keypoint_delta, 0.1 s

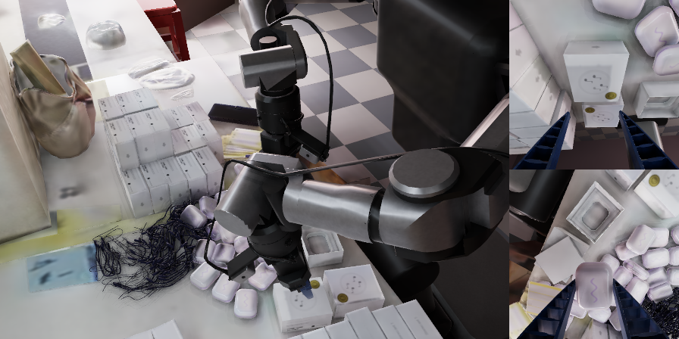R 63 712 760, 12 99 -8, -61 1 -80, 46. L 98 757 530, 34 94 6, -18 0 98, 62. Camera 871, 0 67 75, 100 0 0

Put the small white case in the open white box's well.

R506491495495501492502500504 L500500500501500496500500505
